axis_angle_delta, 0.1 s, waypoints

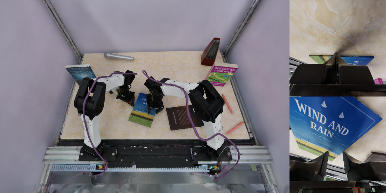R 250 1 19, -3 23 -97, 8 -97 -24, 44. L 304 136 13, -10 2 -99, 90 -43 -10, 0. Camera -108 20 863, 48 3 -87, 0 -100 -4

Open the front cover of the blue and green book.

right position: 1.0 2.6 0.4; rotation: -0.51 0.44 -0.74 0.6; gripper: 4.5
left position: -0.4 0.4 -0.4; rotation: 0.86 0.48 -0.19 1.1
